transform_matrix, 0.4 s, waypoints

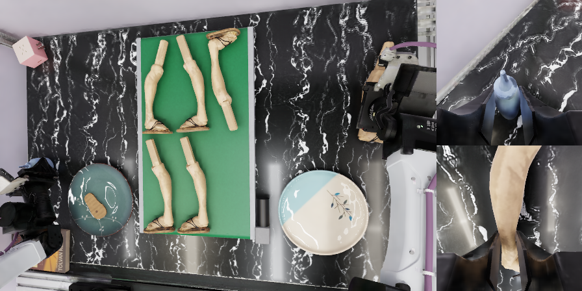R 513 -415 20, 35 -4 -93, -12 -99 0, 20. L 395 489 41, 78 57 -26, 59 -81 0, 29. Camera 453 -198 705, -1 20 -98, -1 -98 -20
right matrix: 0.927 -0.124 0.354 0.513 -0.116 -0.992 -0.043 -0.415 0.357 -0.001 -0.934 0.020; gripper: 0.020
left matrix: 0.213 0.591 0.778 0.395 0.151 -0.807 0.571 0.489 0.965 -0.004 -0.261 0.041; gripper: 0.029

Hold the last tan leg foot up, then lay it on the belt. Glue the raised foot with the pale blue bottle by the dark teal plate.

right matrix: 0.926 -0.122 0.358 0.510 -0.114 -0.992 -0.044 -0.409 0.361 0.000 -0.933 0.064; gripper: 0.000
left matrix: 0.221 0.588 0.778 0.391 0.146 -0.809 0.570 0.483 0.964 -0.012 -0.265 0.081; gripper: 0.000
